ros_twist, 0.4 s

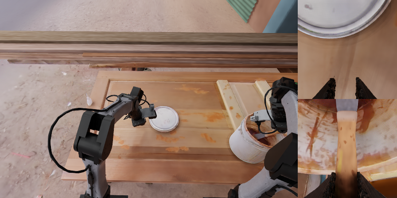R 265 -492 218, -13 -52 -85, 93 -37 8, 25. L 386 118 62, 16 -26 -95, -96 -24 -10, 25. Camera -85 70 809, 65 1 -76, 2 -100 0

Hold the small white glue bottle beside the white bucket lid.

right_twist: {linear: {x: -0.001, y: 0.001, z: -0.001}, angular: {x: 0.02, y: -0.01, z: 0.01}}
right_gripper: {position: 0.040}
left_twist: {linear: {x: 0.054, y: 0.291, z: 0.040}, angular: {x: -0.78, y: -0.48, z: 1.00}}
left_gripper: {position: 0.028}
